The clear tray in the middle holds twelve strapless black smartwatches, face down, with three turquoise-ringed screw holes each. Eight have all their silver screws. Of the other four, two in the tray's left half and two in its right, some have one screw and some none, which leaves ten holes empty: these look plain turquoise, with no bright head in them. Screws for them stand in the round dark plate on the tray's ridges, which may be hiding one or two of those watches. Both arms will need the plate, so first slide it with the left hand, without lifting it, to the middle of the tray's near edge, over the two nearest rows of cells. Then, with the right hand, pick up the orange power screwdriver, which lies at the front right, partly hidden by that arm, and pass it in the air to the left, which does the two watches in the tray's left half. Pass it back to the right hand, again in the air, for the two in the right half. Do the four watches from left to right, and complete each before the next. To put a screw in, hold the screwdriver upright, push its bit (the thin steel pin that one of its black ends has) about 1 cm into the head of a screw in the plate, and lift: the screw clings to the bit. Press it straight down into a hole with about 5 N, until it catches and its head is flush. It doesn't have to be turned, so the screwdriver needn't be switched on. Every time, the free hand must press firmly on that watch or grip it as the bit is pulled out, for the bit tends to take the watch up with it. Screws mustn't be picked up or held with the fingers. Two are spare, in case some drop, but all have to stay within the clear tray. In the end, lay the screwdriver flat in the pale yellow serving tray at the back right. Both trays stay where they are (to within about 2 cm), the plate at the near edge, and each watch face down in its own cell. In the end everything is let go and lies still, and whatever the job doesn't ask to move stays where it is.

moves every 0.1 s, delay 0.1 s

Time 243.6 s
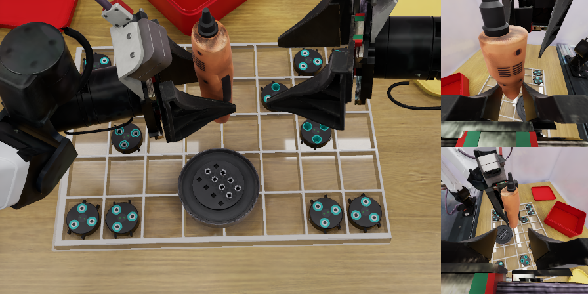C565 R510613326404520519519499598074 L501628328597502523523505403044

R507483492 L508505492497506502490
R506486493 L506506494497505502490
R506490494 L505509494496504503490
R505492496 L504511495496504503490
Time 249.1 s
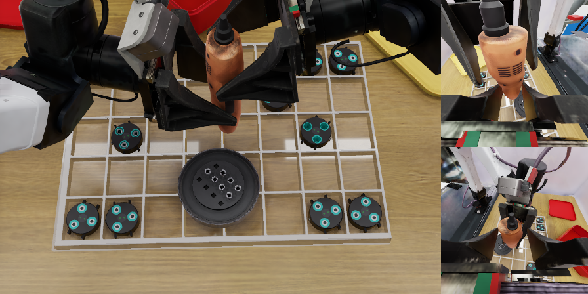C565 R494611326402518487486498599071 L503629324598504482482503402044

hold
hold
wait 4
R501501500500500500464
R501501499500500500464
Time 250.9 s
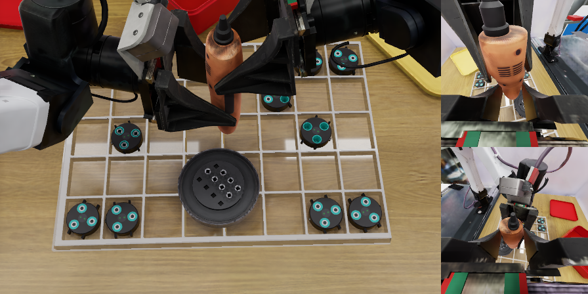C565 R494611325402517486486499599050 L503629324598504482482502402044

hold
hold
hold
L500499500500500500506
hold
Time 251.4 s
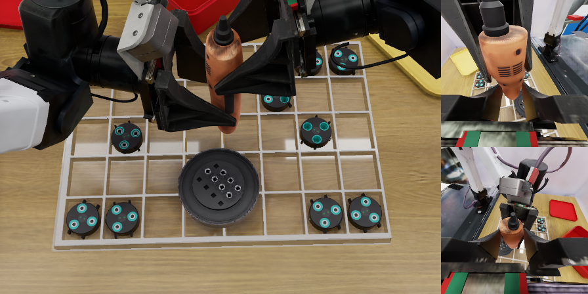C565 R494611325402517486486499599050 L503629324598504482482503402044

hold
hold
hold
L500499500500500500537
L500499500500500500537
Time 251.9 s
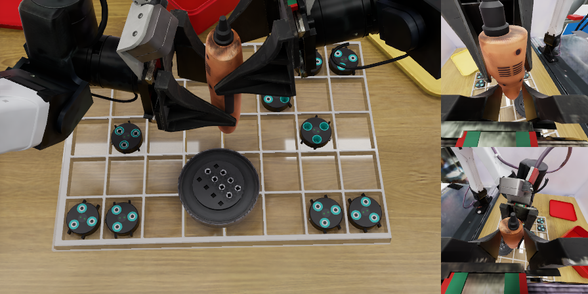C565 R494612326402517487486498599050 L503629324598504482482503402048

L498498503500498500528
R498493498 L497501505499496500500
R498491498500497503490 L483504508498490500500
R498490499500497503490 L469506509498484501500
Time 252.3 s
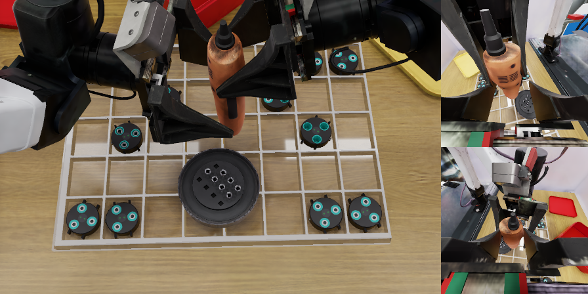C565 R495614326403520489488499599050 L503627324598503482482506402080

R496486505502500504490 L456511507497479501500
R494482511503503505490 L452513506497477502500
R493481512504503505490 L464515505497481502500
R497485507504507505490 L470526500496481504483
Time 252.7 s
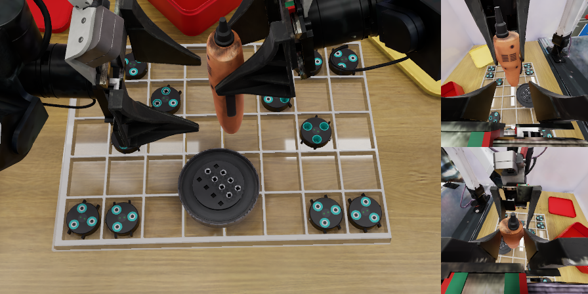C565 R494613327402519490489498599050 L490626326600503500500507400080

R501491500502510504490 L474537494495480505483
R502494497502511503490 L478540492494482506488
R503490497502514504490 L479543492495482507473
R501485500504517506490 L482545494497482508474
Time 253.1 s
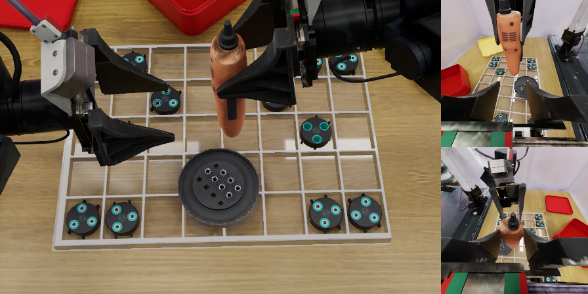C565 R495613326402518497497499600050 L483631323599506516516505401060

R500486500504519506490 L481553490495481510481
R500485500504520507490 L482556486495482510472
R500483503506521507490 L484552485496483510474
R501483505506522508490 L484552482495484510481
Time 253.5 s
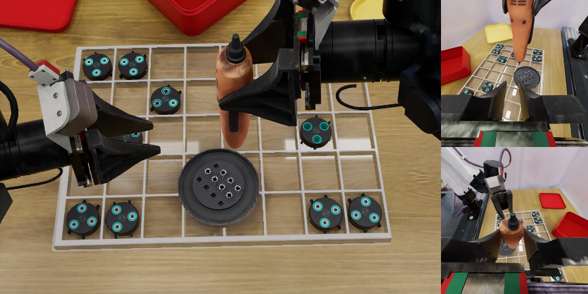C565 R497614323402516511511499599050 L477643319594513532532502405021

R500483508506518507490 L490539487497489508500
R500483504506519508490 L493535486497493507489
R500483500506520508490 L494532485497495506489
R501485499505517508490 L496529485497497505495
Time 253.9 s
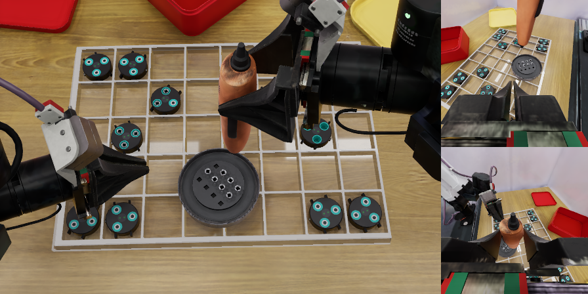C565 R498614321405515526526498597050 L474653314589520541542500409003

R502480501506521509490 L498523489498498505500
R504476508508526510490 L499514496499499504500
R506484506506528509490 L500512497500500503500
R507488503505527507490 L499512496499500503500
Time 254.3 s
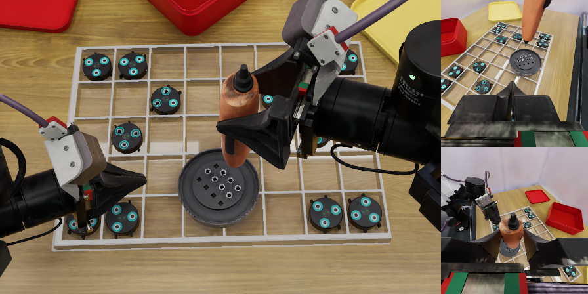C565 R498615317409513540540497592050 L473656312588522543544500410000

R507486509504522507490 L500512495499501503500
R507487511504517506490 L500512495498501503500
R505488510503512506490 L500510496
R504491505503508505490 L499506497
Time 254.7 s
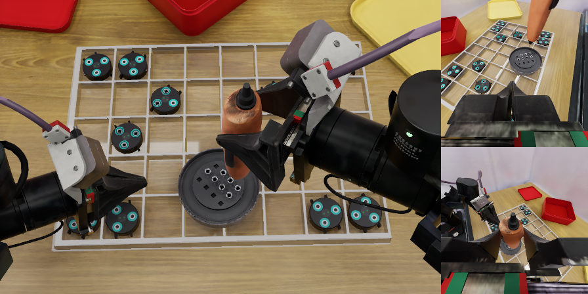C565 R499617315416514552552496585050 L473658312587524543544501410000

R501491501502506505490 L499504498
R500490500503504506490 L500502499
R499490500503504505490
R499491500502504505490
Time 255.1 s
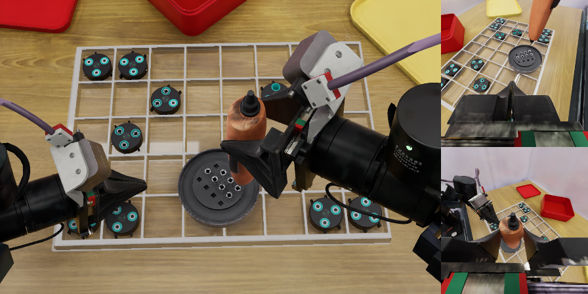C565 R500619314417515554554496584050 L473659311587525542543501410000

R498490500502504505490
R498488502503504506490
R499487504503504506490
R499486506503504506490
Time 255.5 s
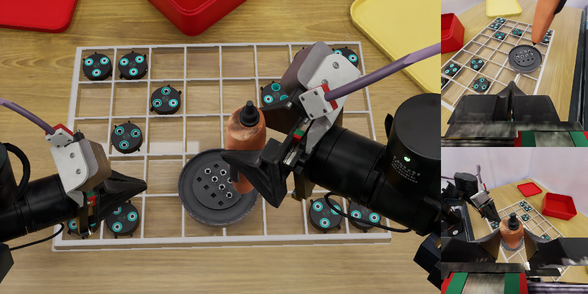C565 R500620312417517554554497584050 L473659311587525542543501410000

R498484506503504506490
R498484506504504506490
R498484506504504506490
R498484506504503506490
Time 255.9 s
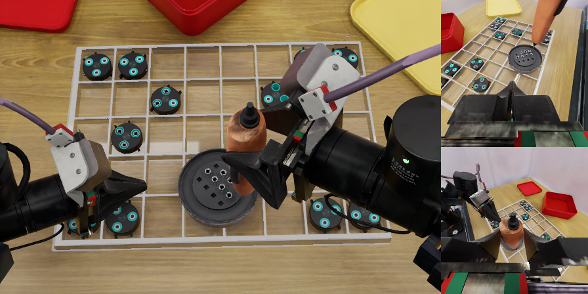C565 R500621312418517554555497584050 L473659311587525542543501410000

R498484506504502506490
R498485505504501505490
R498489503503501504490
R499493502502501502490
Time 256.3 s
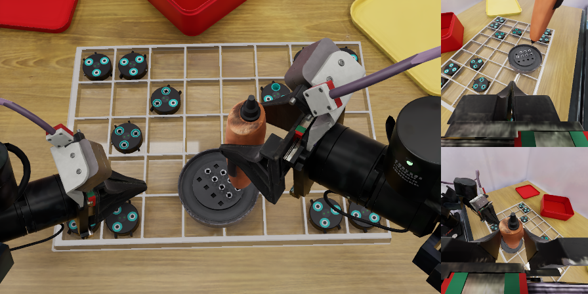C565 R500618313418513556556497582050 L473660311587525542543501410000

R500496501
hold
hold
hold
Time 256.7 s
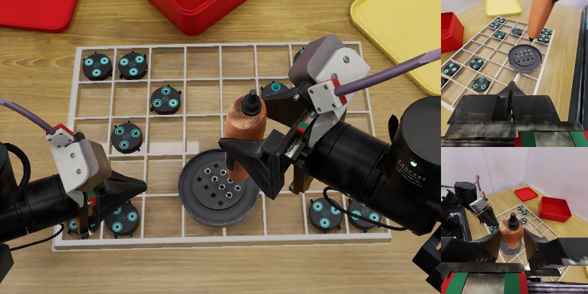C565 R500616314419511557557497582050 L473660311587525542543501410000

L500504502493498500500
L499509503485495500500
L501507514479493499500
L503504524476491498500
L504500532474490498500
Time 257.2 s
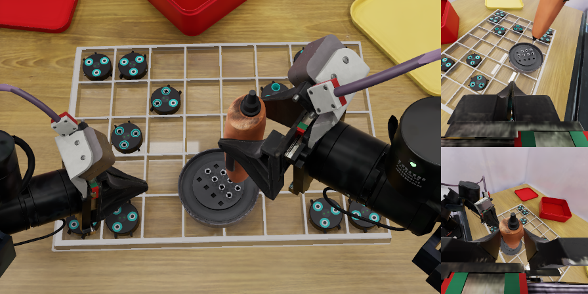C565 R500616314419511557557497582050 L474661313586530541546491412000

L503500533474489498500
L500501522479491499500
L499502518483492499500
L499502515486494499500
